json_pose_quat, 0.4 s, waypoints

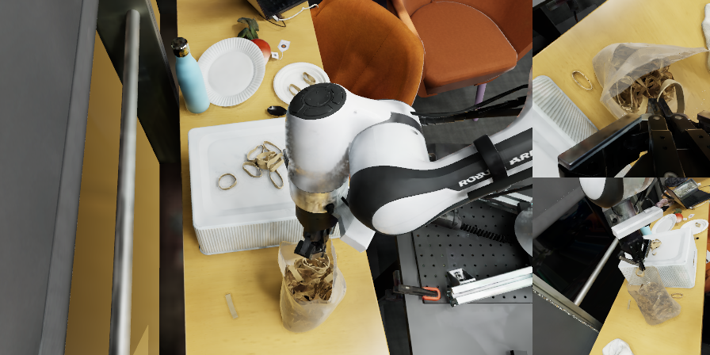R 567 128 276, -11 25 -96, 46 87 17, 3. Camera 656 355 1009, 2 -45 -89, -100 -4 0
{"arm": {"position": [0.567, 0.128, 0.276], "rotation": [0.085, -0.230, -0.963, -0.109], "gripper": 0.003}}

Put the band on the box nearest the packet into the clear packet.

{"arm": {"position": [0.568, 0.165, 0.238], "rotation": [0.109, -0.148, -0.976, -0.120], "gripper": 0.000}}
